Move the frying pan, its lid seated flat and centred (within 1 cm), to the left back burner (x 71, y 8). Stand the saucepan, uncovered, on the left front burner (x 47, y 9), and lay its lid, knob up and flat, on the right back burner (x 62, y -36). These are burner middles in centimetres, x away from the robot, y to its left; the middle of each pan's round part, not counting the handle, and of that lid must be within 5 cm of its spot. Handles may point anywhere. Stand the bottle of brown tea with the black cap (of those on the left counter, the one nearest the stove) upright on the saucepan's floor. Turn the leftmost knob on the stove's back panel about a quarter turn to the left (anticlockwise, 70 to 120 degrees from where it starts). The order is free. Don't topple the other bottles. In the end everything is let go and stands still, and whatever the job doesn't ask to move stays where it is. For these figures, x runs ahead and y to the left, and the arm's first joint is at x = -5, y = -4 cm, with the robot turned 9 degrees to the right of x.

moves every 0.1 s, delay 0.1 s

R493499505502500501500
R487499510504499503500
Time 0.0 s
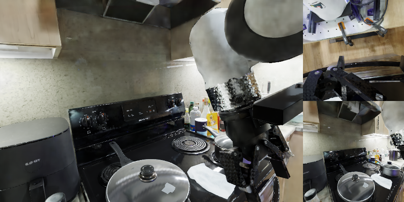C509 R553558311528594480412517456088e628459259

R467497526510498507495
R451495539515497510495
R437493551520496512492
R430492558522496513500
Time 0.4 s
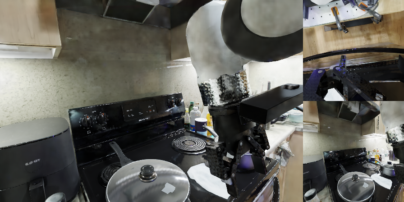C509 R541557319518598493412513455082e625458261

R426492562522497514492
R425492563522497515500
R425492564522497515492
R424493564522497515500
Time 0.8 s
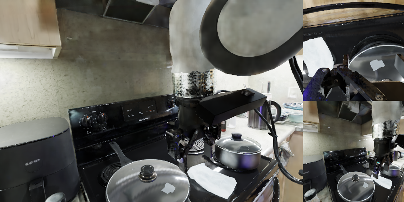C509 R521554335503599515412509453074e618456265

R423493563522497515492
R422493562522496515500
R421493562522496516493
R420494562521496516500
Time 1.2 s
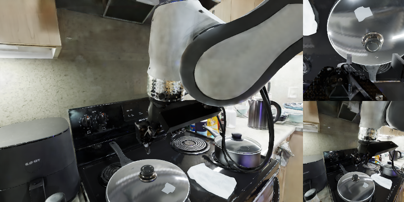C509 R496550355484589542413507451065e605455276

R423495559519496516493
R441497544512497513495
R443496541511497513500
R455495532508498511500
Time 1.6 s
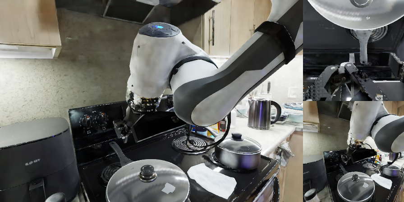C509 R479549368472578556414506449057e596455290

R446492537512498513500
R457494530509498510500
R447494540512498512500
R437493548515497514492
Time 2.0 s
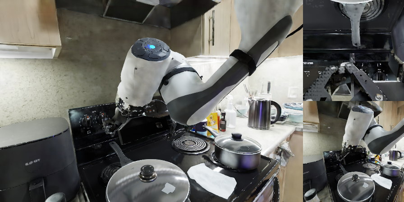C509 R465547378461566564416503446057e590459306

R425492557519497516492
R422495559519497516490
R423498558518497516500
R432500551516497514495
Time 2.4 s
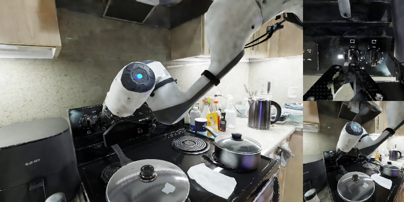C509 R448544391451547573418502443047e582467319

R441499544514498512500
R457498533510499509500
R468497524508499507500
R481496515505500504500
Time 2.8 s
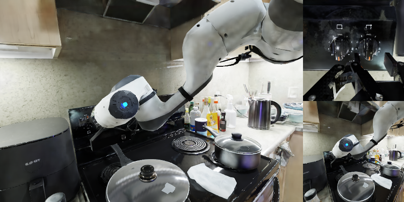C509 R433544402444532577419500441043e573479330

R489496510503500503500
R495496506503500502500
R498497505
R499498504
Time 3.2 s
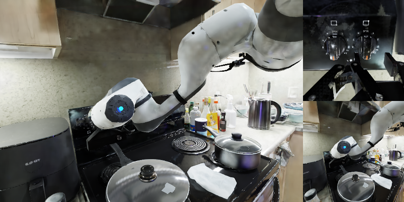C509 R429543405443528577420499440043e570482332

R500499504
R500499503
hold
hold
